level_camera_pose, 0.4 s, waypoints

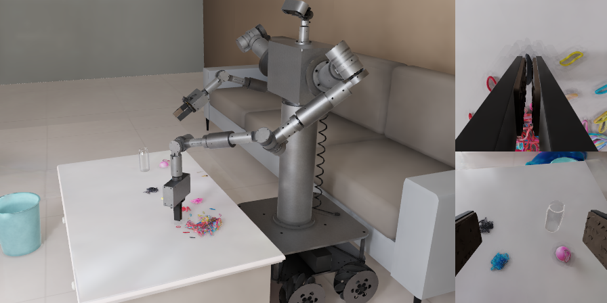R -239 605 2164, -75 60 -28, -33 4 94, 78. L -197 871 1628, -1 100 0, 36 0 93, 4. Camera 897, 0 34 94, 100 0 0
R440651791425560472467504594078 L451718657499600500536500593004

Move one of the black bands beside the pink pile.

L451713657499600499535501594001
